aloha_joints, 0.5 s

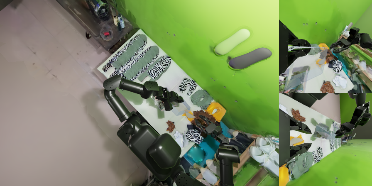R joints -91 -76 87 -120 -65 26 48, 405 -122 233, 5 82 -56, 100 -9 -4, 40. L joints 59 99 61 -143 30 16 -19, 405 78 267, 47 -74 -48, -68 5 -73, 3. Camera 134 285 1318, 6 7 -100, 72 -69 0
[1.035, 1.725, 1.070, -2.496, 0.531, 0.277, -0.336, 0.03, -1.580, -1.324, 1.523, -2.096, -1.136, 0.447, 0.837, 0.42]

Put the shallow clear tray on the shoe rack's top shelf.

[1.067, 2.306, 1.206, -1.875, 1.178, 0.446, -0.706, 0.00, -1.751, -1.257, 1.393, -2.341, -1.308, 0.689, 0.624, 0.43]
